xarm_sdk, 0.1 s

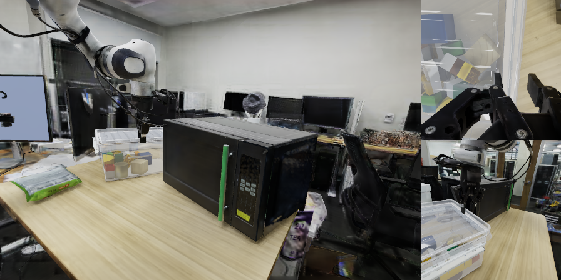R 615 91 169, 4 11 -99, -39 -91 -11, 35. Camera 141 -573 363, 79 56 -23, 59 -81 6
arm.set_servo_cartesian([614.7, 91.5, 169.4, -173.5, 0.4, -23.3])
arm.set_gripper_position(339)

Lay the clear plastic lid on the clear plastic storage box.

arm.set_servo_cartesian([615.1, 91.6, 215.3, -173.6, 0.5, -22.9])
arm.set_gripper_position(336)
